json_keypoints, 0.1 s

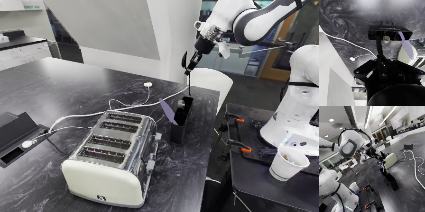R 451 -65 278, 37 -4 -93, 6 100 -2, 14. Camera 395 639 550, 21 -80 -56, -96 -28 4
{"arm": {"points": [405.9, -59.9, 388.9, 449.8, -82.3, 278.1, 451.9, -48.4, 277.3]}}

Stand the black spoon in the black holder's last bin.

{"arm": {"points": [406.6, -70.5, 384.6, 454.0, -84.5, 274.8, 455.6, -64.6, 274.8]}}
